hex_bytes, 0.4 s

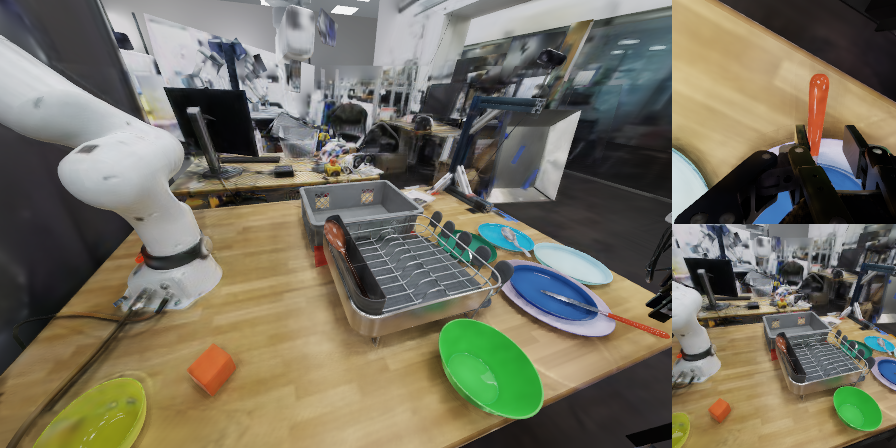R 693 381 274, 0 100 0, -72 0 -70, 32. Camera 469, 1 55 84, 100 -2 0

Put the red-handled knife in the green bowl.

7F37F89778017FD818A60
